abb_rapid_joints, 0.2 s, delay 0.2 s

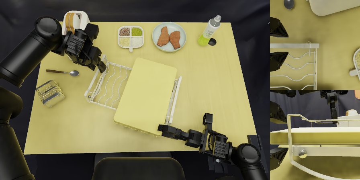R joints 41 -39 -17 -116 -118 63 11, 221 -117 107, 28 95 -14, -15 -10 -98, 58. L joints -89 36 -88 -66 150 75 64, 512 174 125, 4 -2 -100, -30 -95 0, 35. Camera 152 -2 870, 32 -1 -95, 0 -100 1
T_ROB_R: MoveAbsJ [41.1,-38.5,-17.3,-116.4,-117.5,62.7,11.2], vmax, fine, tool0;
T_ROB_R: g_MoveTo 58.2;
T_ROB_L: MoveAbsJ [-89.4,35.8,-88.0,-65.6,150.2,75.0,63.7], vmax, fine, tool0;
T_ROB_L: g_MoveTo 34.9;

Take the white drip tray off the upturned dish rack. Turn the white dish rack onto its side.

T_ROB_R: MoveAbsJ [39.4,-37.7,-14.8,-116.7,-117.5,61.4,9.5], vmax, fine, tool0;
T_ROB_R: g_MoveTo 57.7;
T_ROB_L: MoveAbsJ [-89.2,35.5,-89.0,-65.7,147.7,74.0,60.4], vmax, fine, tool0;
T_ROB_L: g_MoveTo 33.5;
